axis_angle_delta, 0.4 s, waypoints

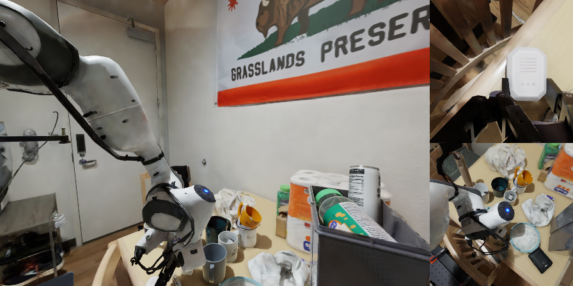R 418 10 36, -26 33 -91, 76 65 2, 45. Camera 248 -463 534, 62 77 -12, 78 -63 0

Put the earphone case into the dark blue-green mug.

position: 8.7 2.0 8.7; rotation: -0.21 -0.71 0.67 30.0; gripper: 0.4
